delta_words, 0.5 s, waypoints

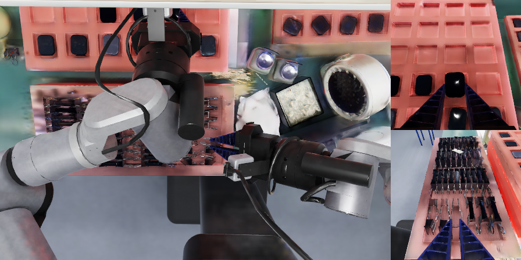R 39 637 -178, -81 59 0, 0 1 100, 14. L -49 621 94, 3 75 66, 100 -3 0, 34. Camera 788, 0 97 -22, 100 0 0

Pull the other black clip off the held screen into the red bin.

R right 1 down 17 near 1 tipaway 0 close 14 L right 2 down 9 away 4 tipnear 1 tipleft 1 close 14
